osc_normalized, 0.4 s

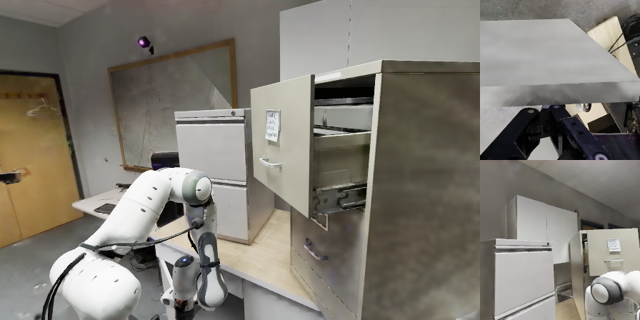R 280 55 -190, -9 4 -100, -49 -87 1, 52. Camera -199 -550 689, 82 53 -22, 54 -84 -4

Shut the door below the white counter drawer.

[0.522, -0.216, -0.095, -0.163, -0.387, 0.227, -0.19]
